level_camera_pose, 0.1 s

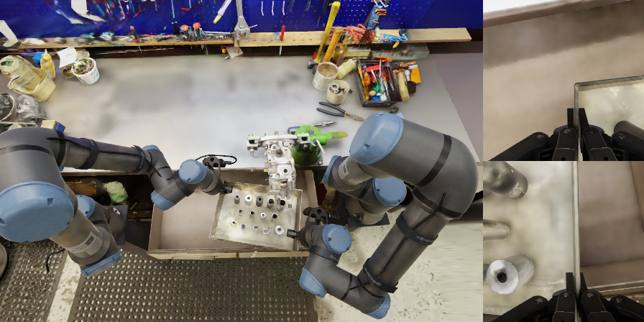R 198 1042 192, -18 96 20, 96 22 -18, 4. L -85 1043 371, 24 96 13, 96 -22 -19, 4. Camera 1069, -1 90 44, 100 1 0
R550760298482596520596522482004 L479761343524596513596478481004

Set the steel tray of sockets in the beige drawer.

R551762301480596519596522486000 L478763343525596513596477485000
